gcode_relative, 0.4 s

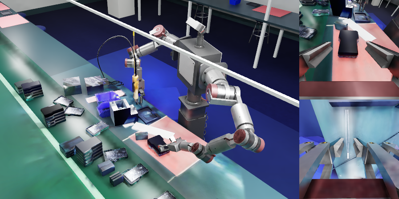R 262 -313 15, 1 0 -100, 98 22 0, 25. L 287 284 97, 14 -81 -57, -98 -20 5, 83. Camera 823 1473 1320, -28 -78 -56, -94 34 0

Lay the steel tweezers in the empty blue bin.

T1 G91 G1 X0.2 Y0.0 Z-2.4 A0.0 B0.0 C0.0 S24.1
T2 G91 G1 X0.0 Y0.0 Z0.0 A0.0 B0.0 C0.0 S82.3
